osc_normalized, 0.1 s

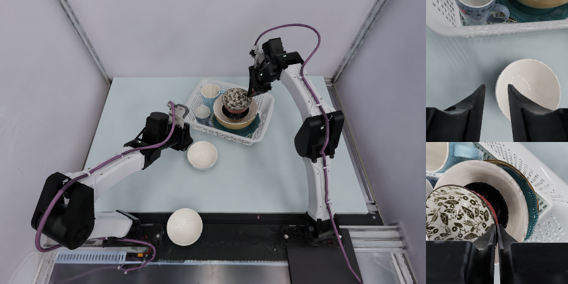R 514 -115 167, 42 41 -81, 31 -90 -30, 3. L 333 130 121, 67 -48 -57, -48 -86 16, 31. Camera -119 13 856, 51 2 -86, 1 -100 -2

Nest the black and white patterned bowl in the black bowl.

[-0.008, -0.001, -0.053, -0.004, 0.012, -0.045, 1.00, -0.001, -0.011, -0.039, -0.003, -0.008, -0.001, 0.26]
